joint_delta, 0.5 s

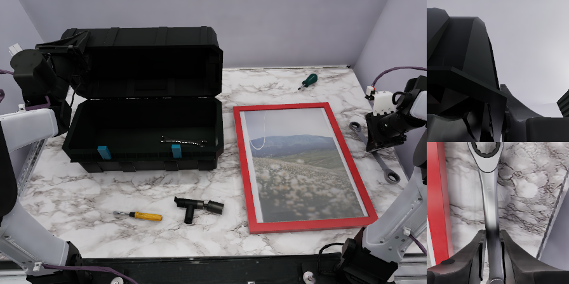R joints -30 106 68 -30 -12 -36, 347 -484 46, 43 0 -90, 13 -99 6, 15. L joints 6 95 55 50 7 -92, 506 305 318, 99 -2 16, -16 0 99, 17. Camera -115 0 707, 60 -1 -80, -3 -100 -1

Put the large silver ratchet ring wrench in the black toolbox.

R507466526498512511485 L500500500500500500494
